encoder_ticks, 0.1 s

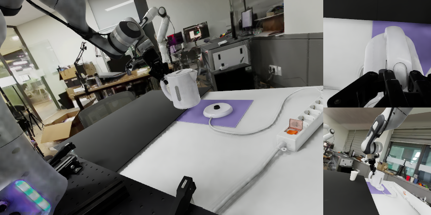R joints 49 48 -39 -97 7 130 103, 644 97 202, 0 -41 -91, 100 0 0, 19. Camera 15 -420 379, 67 65 -35, 59 -76 -28
2611,2596,1599,941,2128,3525,3220,19

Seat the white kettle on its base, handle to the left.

2555,2638,1605,1007,2125,3515,3189,0
